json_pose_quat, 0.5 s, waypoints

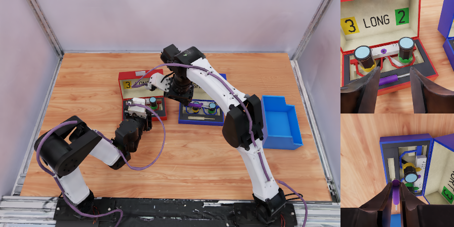R 376 -35 128, 9 17 -98, 99 -10 7, 11. L 357 123 90, 98 -16 -13, -16 -99 -2, 42. Camera -184 -10 942, 53 3 -85, 3 -100 -2
{"right": {"position": [0.376, -0.035, 0.128], "rotation": [0.033, -0.736, -0.670, -0.089], "gripper": 0.011}, "left": {"position": [0.357, 0.123, 0.090], "rotation": [0.048, 0.748, -0.067, 0.659], "gripper": 0.042}}

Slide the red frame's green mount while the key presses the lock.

{"right": {"position": [0.399, 0.037, 0.206], "rotation": [0.245, -0.722, -0.544, -0.350], "gripper": 0.000}, "left": {"position": [0.385, 0.097, 0.082], "rotation": [0.037, 0.747, -0.040, 0.663], "gripper": 0.041}}
